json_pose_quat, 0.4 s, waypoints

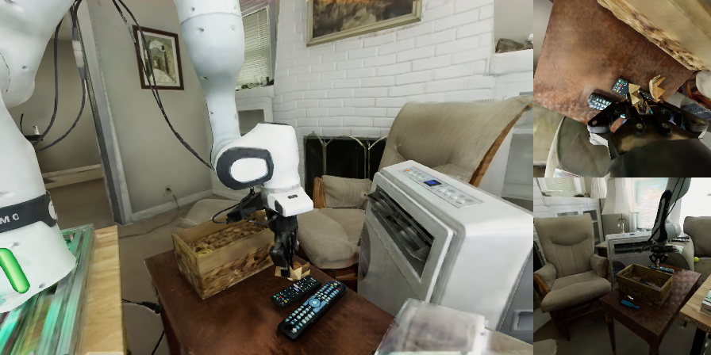R 469 -83 80, 2 0 -100, 79 61 2, 20. Camera 177 -549 452, 46 85 -25, 87 -49 -7
{"arm": {"position": [0.469, -0.083, 0.080], "rotation": [0.010, 0.442, 0.897, 0.004], "gripper": 0.020}}

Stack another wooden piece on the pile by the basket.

{"arm": {"position": [0.519, -0.087, 0.098], "rotation": [0.000, 0.353, 0.936, -0.001], "gripper": 0.000}}
